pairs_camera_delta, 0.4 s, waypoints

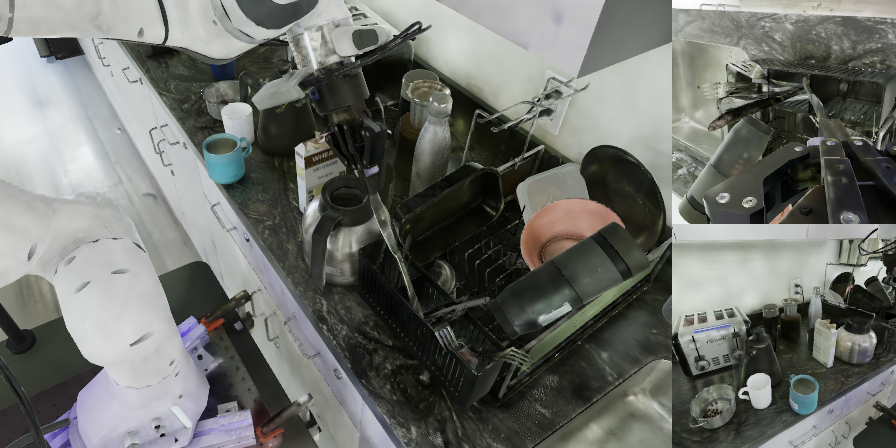R 49 -56 736, 33 91 27, -48 -8 87, 3. Camera 775, 0 -70 -71

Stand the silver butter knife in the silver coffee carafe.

position x=-24 y=-159 z=-37 rotation rx=+20.1 ry=-13.4 rz=+7.4 grip=-3
